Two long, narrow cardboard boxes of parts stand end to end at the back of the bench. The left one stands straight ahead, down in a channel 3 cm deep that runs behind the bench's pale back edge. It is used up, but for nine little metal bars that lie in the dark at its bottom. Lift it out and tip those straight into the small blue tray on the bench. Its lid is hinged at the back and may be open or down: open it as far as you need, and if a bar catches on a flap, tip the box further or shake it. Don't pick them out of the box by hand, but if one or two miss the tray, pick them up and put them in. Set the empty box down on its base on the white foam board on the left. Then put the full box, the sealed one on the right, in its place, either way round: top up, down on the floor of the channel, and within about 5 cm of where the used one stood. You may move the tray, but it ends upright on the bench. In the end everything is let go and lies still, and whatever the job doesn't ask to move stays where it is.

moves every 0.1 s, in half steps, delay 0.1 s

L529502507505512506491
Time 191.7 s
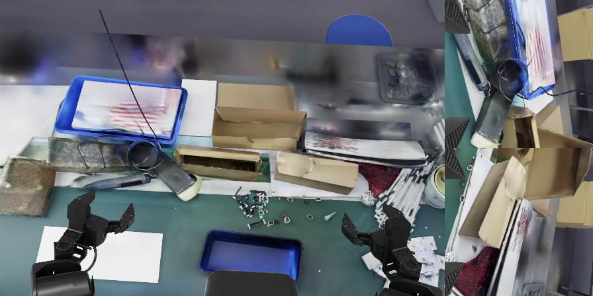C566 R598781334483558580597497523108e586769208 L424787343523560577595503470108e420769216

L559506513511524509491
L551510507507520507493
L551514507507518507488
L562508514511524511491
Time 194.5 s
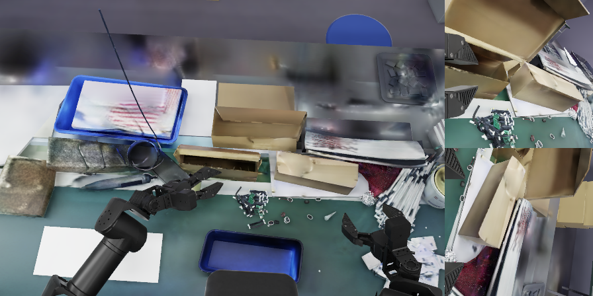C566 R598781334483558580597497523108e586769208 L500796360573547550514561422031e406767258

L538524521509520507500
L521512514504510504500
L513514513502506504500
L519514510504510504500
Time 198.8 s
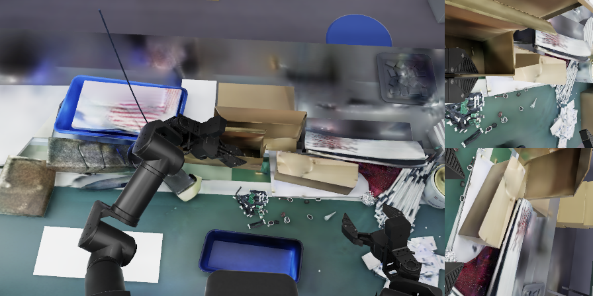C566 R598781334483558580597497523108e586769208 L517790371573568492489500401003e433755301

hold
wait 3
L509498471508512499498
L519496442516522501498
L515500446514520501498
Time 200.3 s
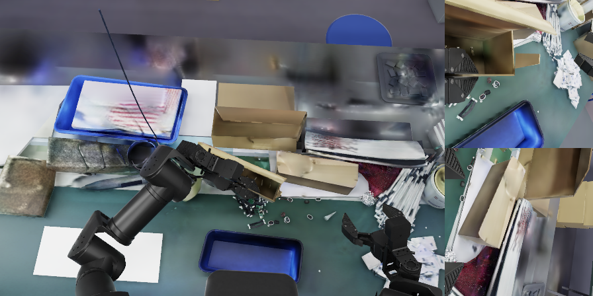C566 R598781334483558580597497523108e586769208 L526789344569571486456526414003e426760293

L516500452514518501498
L512500457514520501498
L512498455522526500498
L511498465514518501498
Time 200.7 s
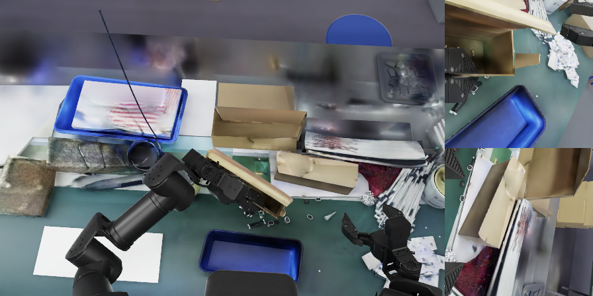C566 R598781334483558580597497523108e586769208 L529789335567573485445535424003e424761292

L508500473514518501498
L507500471522526500498
L506500479516518501498
L503500490516518501498
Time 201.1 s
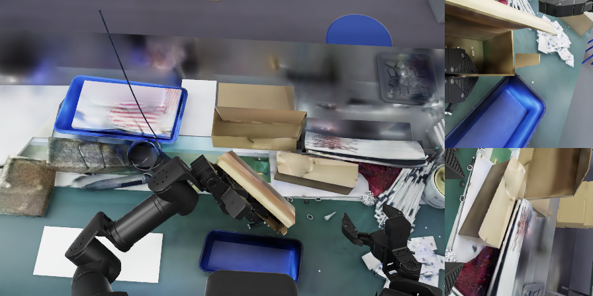C566 R598781334483558580597497523108e586769208 L531789327564575484433545441003e424760292

L503500490522526502498
L501502494524530502498
L502502496524530500498
L500502500524530502498
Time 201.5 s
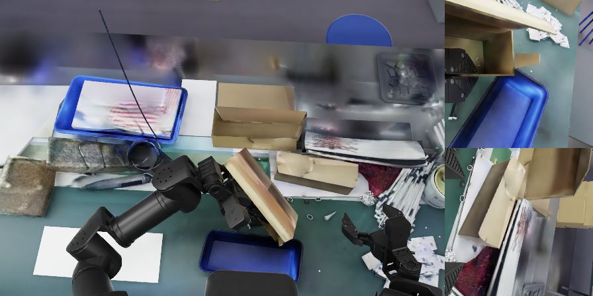C566 R598781334483558580597497523108e586769208 L532789325561578484423552463003e425758295

L502502498524530502498
L502500500526530500498e516492517
L502502498526528500498
L502500498524528500498
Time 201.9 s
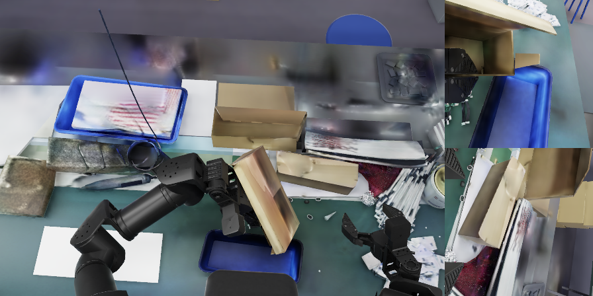C566 R598781334483558580597497523108e586769208 L532789324558580485418556487003e427756298

L502500498524530500498
L502500500524530502498
L502500500524530502498
L504500500526530500498
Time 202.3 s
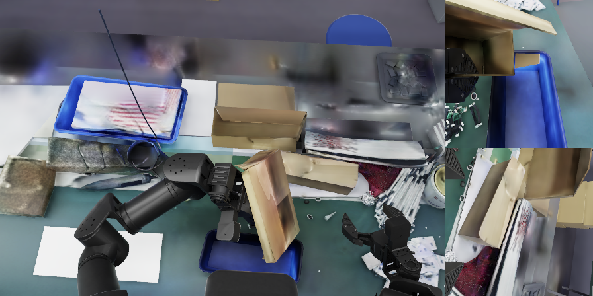C566 R598781334483558580597497523108e586769208 L532789323554583488419555519003e430752302

L502502498526530500498
L502500498524530500498
L502500498524530500498
L502500498524530502498
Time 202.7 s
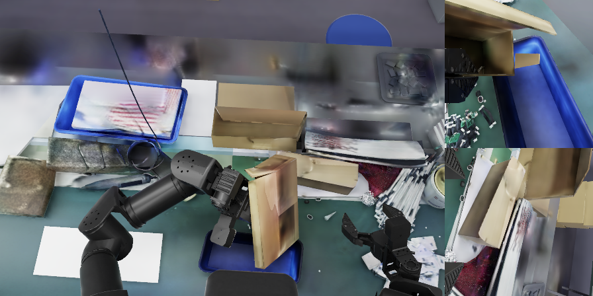C566 R598781334483558580597497523108e586769208 L532790322552585491425551543003e432750305

L502500498524530502498
L504500498524530500498
L502500498524530500498
L502498498514516501498
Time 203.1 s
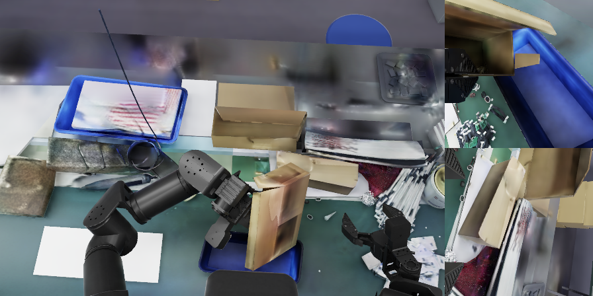C566 R598781334483558580597497523108e586769208 L532790321550587495439539569003e436747308

L502496500
hold
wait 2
L498502496506504483498
L493504493511506469498
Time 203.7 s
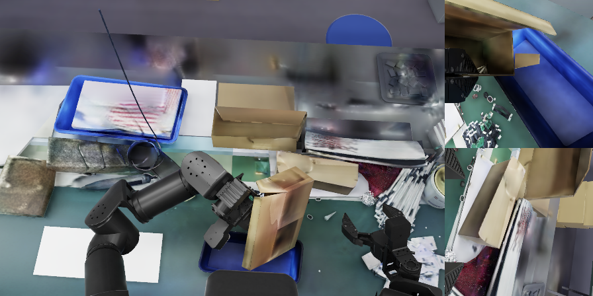C566 R598781334483558580597497523108e586769208 L533790321552586497444536574003e436748306

L483508490511506465498
L487504489511506463498
L487504487511506463498e434544420
L485504487511504465498e414522422
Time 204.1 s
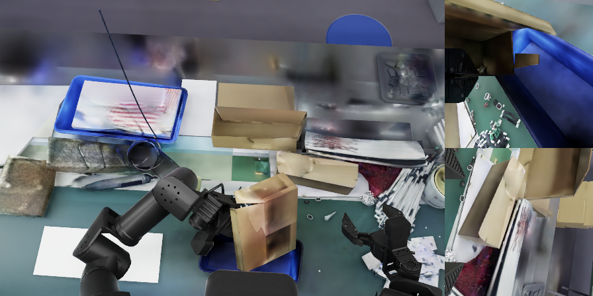C566 R598781334483558580597497523108e586769208 L531791320569572501457541580003e429760295

L483502490515506464498
L484502481513508465498
L484500481511508465498
L482498482511508467498
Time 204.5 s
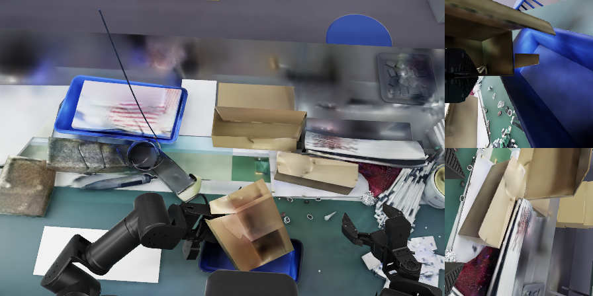C566 R598781334483558580597497523108e586769208 L529791319586551503472543586003e411763278

L480494482511506467498
L482490482509506467498
L481488486509506467498
L477488492511506467498
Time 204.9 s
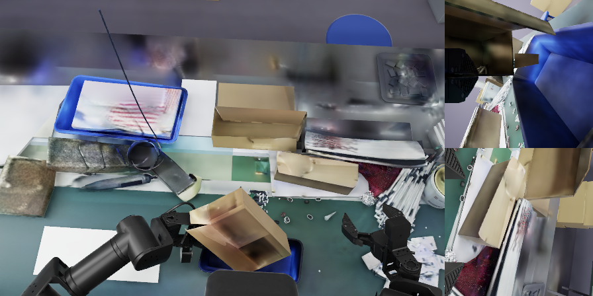C566 R598781334483558580597497523108e586769208 L526787315597526501489540591003e399760264

L477488492511506467498
L477488492509504467498
L482488496508502473498
L488486497506502481498
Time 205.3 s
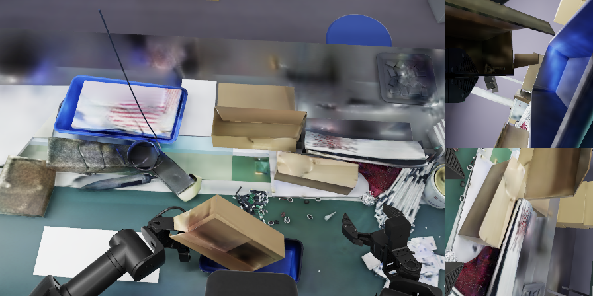C566 R598781334483558580597497523108e586769208 L522782313600500497503532595003e398761255

L490480499505502486498
L492480499503502488498
L492480499503502488498
L492478499505502487498
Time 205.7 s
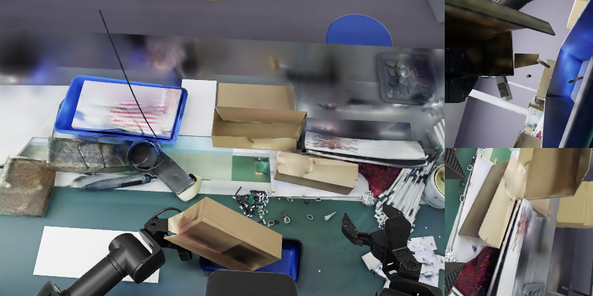C566 R598781334483558580597497523108e586769208 L520777312599486494510528596003e399762252

L494488501503500494498
hold
hold
hold
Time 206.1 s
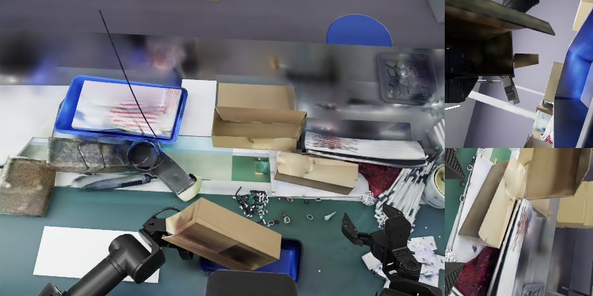C566 R598781334483558580597497523108e586769208 L520775312598482493511525596003e400763252

hold
hold
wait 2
L492494501485500507498
L482488502469502513498
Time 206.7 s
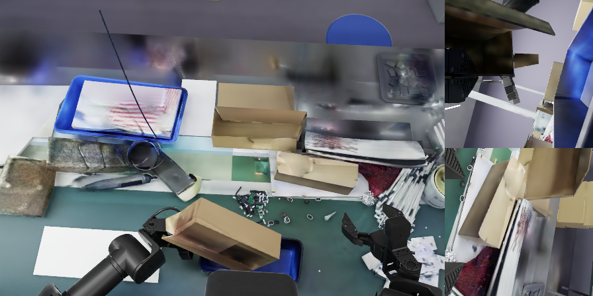C566 R598781334483558580597497523108e586769208 L519775312598483494511528595003e399762252

L478482498467504515498
L478482498467504515498
L478482498467504515498
L478484500467504515498
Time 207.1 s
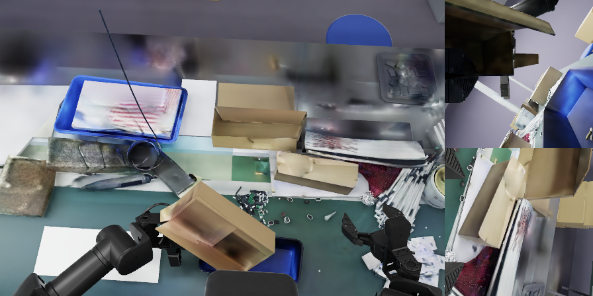C566 R598781334483558580597497523108e586769208 L515772312600492496508553584003e392754255

L476484500467504515498
L474486500467502517498
L468490499467500517498
L461494496467500515498
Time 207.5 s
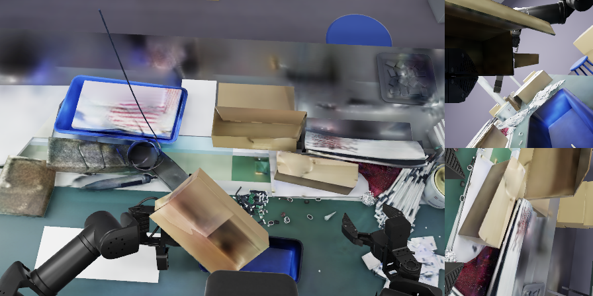C566 R598781334483558580597497523108e586769208 L509770312600502495502574567003e387746260

L451504496467496515498
L444510499467494517498
L439516494465494517498
L435518494467492517498
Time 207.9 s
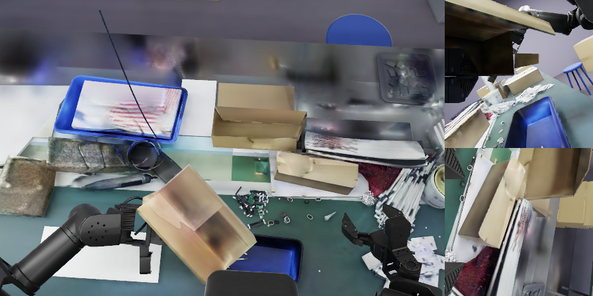C566 R598781334483558580597497523108e586769208 L501770311599511496493587549003e382738261

L433520492465490517498
L433520492465492517498
L433520490465492517498
L433518492465490517498
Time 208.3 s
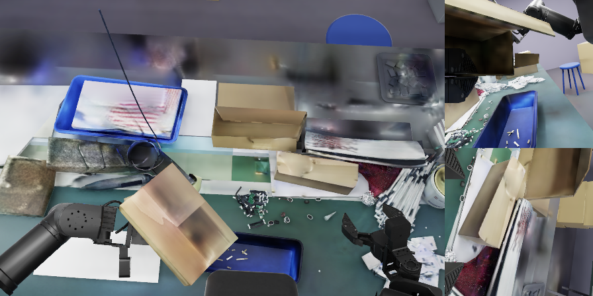C566 R598781334483558580597497523108e586769208 L488773309598522498480595524003e377725260

L435522490465490517498
L437522490465490517498
L439520490465490515498
L441520489465488513498
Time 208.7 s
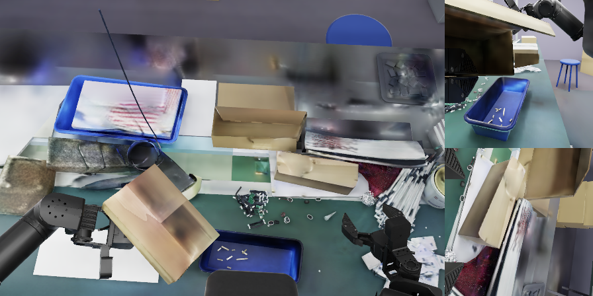C566 R598781334483558580597497523108e586769208 L473777308594534498466594495003e376714260

L445522491467486513498
L447522489467484513498
L451522487465484513498
L452524484465484513498
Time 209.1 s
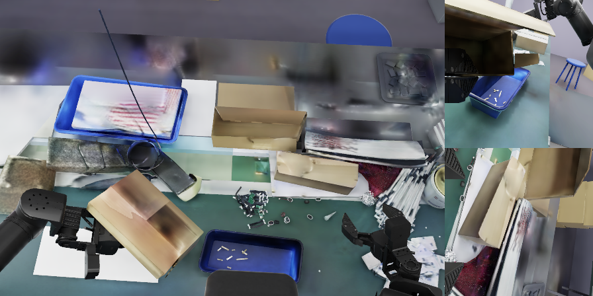C566 R598781334483558580597497523108e586769208 L462780306591542499460586469003e375708260

L459524486467480511498
L460524486467480511498
L460526486467480511498
L462526485469478511498
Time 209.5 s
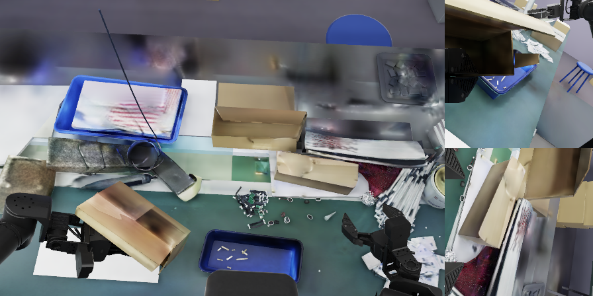C566 R598781334483558580597497523108e586769208 L454784304587549501460572443003e376701262

L462528485469478511498e510460521
L462526483467480511498
L462526483467480511498
L462526483469480511498
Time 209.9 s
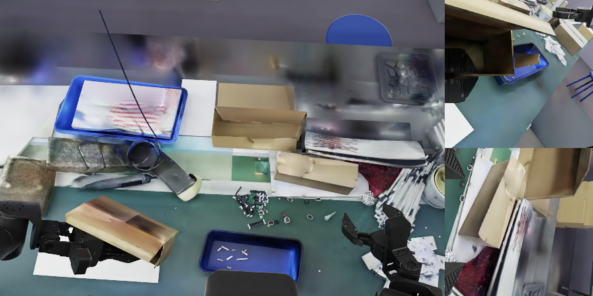C566 R598781334483558580597497523108e586769208 L448789303583555503465556425003e377695265

L462526483467480511498
L462524483467478511498
L462526483469478511498
L462526481469480511498
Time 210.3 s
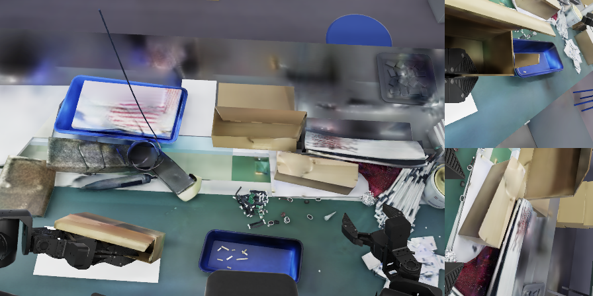C566 R598781334483558580597497523108e586769208 L440794301578562502477532408003e380689270

L462524483467480511498
L462524483467480511498
L466530483473482509498
L474530484479486508498
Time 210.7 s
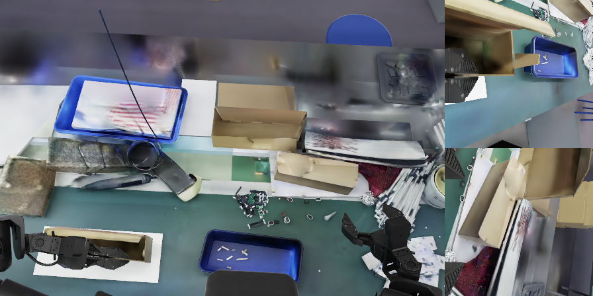C566 R598781334483558580597497523108e586769208 L433798299574567499489511401003e382687274

L483520490486492505498
L493518495494498501498
L498520498
L500518502
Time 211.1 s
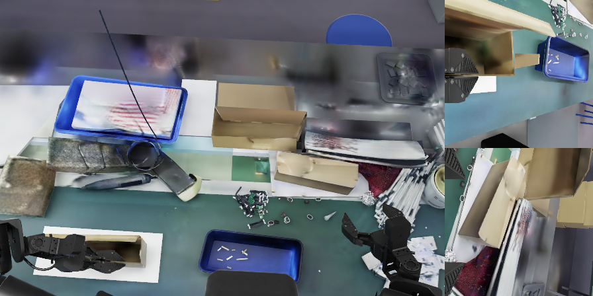C566 R598781334483558580597497523108e586769208 L430803297572570497495500400003e382689276

L500514502
L500512500
L500512498
L498512498500498500498
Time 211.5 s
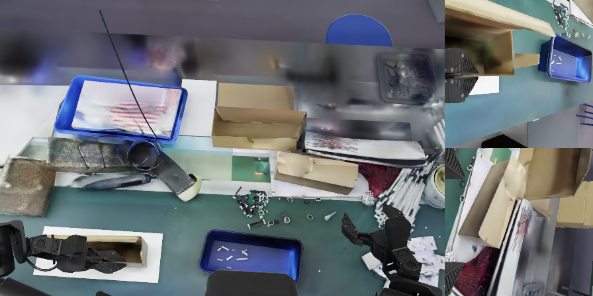C566 R598781334483558580597497523108e586769208 L430806297572570497495500400003e381692275

L500512500
L500508500
L498506500
L500506500
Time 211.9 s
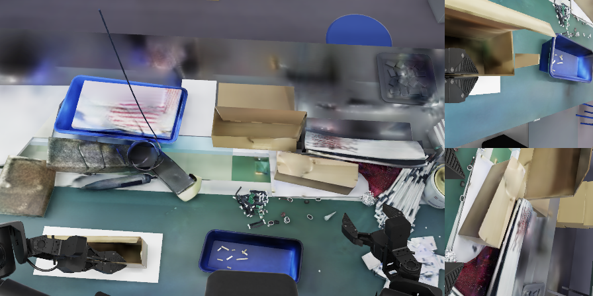C566 R598781334483558580597497523108e586769208 L429807297572569497495500400003e381694275

L500506500
L498506500
L498506500
L500506500
L500506500
L500506500
L500506500
L498506500
L498506500
L500506500
R490504517500484498500 L500506500498498502520
R481508532498468496500 L500506500498498502520
R481510538496462496494 L502500498500500500516
R482508540498462496494 L500498500500500500507
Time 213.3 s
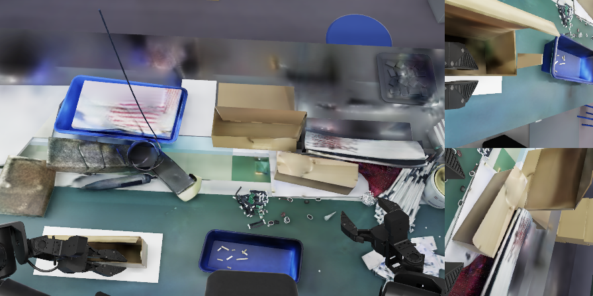C566 R595783338472559576593496537108e594767212 L429808297571570497496500400018e381693275

R485506536500468496492 L492470499
R487506529498474496495 L484442497
R486506525498476496500 L478432500
R490502519500484498500 L484454497
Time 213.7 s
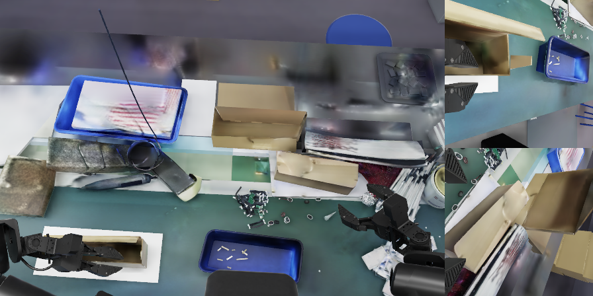C566 R591784344457561567582495557100e606764220 L427801297571570497496500400022e383688276

R492504519498484498500 L481454490500500500509
R486504521498478498500 L478442480500500500509
R486504527500476496500 L474436480500500502507
R492504517500484498500 L483460486
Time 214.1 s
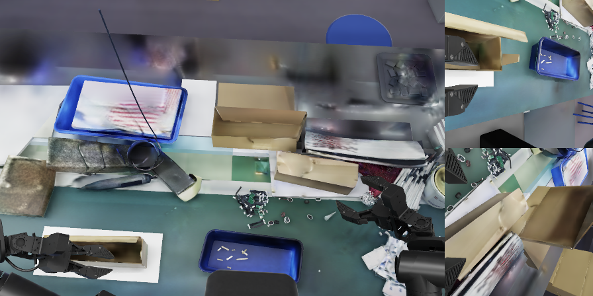C566 R589785348449562560573494568100e613761226 L423789294571570497496500400029e386679276

R492504517498484498494 L482464478500500500520
R488506521498480498494 L479454464500500500520
R486504527500478498495 L472448460500498502515
R490504519500484498500 L481462472500498500506e501472468
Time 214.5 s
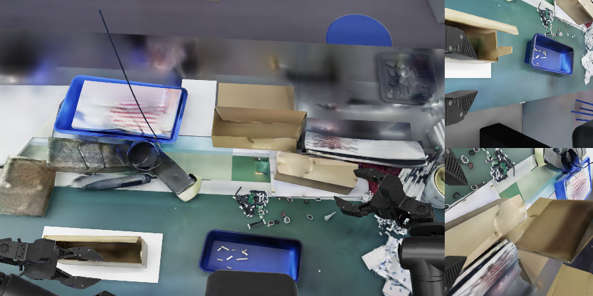C566 R587786352444563553564494576096e617758232 L420782290572570497495500400045e388673275

R488506525498476498500 L491484489e496488474
R479510534498466496500
R482510542497466494500
R483510538498472496500
